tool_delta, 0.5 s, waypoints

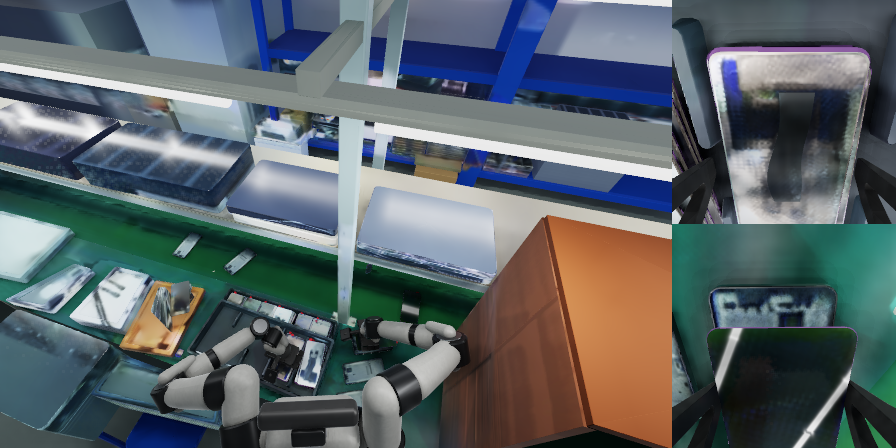R 129 1224 462, 1 100 3, -13 -3 99, 75. L -189 1202 379, 0 100 0, -93 0 37, 88. Camera 1264, 0 74 67, 100 0 0

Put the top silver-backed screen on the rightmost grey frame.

R501495500501502499488 L500500500500500500502
